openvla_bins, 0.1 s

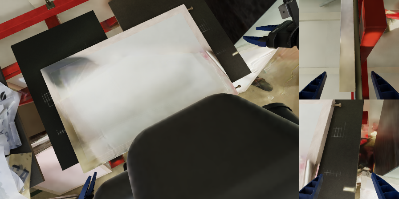R 389 -247 694, -51 -34 79, 79 -54 27, 71. L -226 301 714, 25 -95 17, 0 18 98, 65. Camera 767, 0 -18 -98

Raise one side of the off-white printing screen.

128 128 128 128 128 128 174 129 123 129 128 127 127 151
